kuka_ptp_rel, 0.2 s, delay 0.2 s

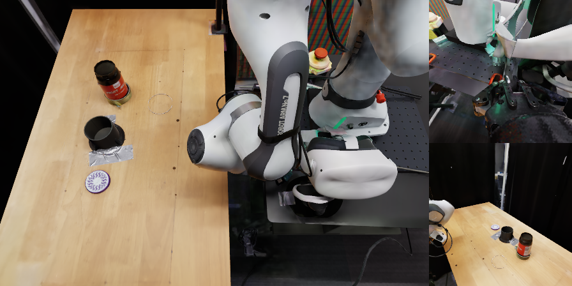R joints 8 24 25 -150 4 126 11, 130 166 18, -72 -22 -66, -33 94 5, 23. Camera 319 475 729, 3 -45 -89, -100 -7 0

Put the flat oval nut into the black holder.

PTP_REL {A1 0.07, A2 -0.02, A3 0.04, A4 0.15, A5 0.03, A6 -0.48, A7 0.14}
GRIP(18.0)
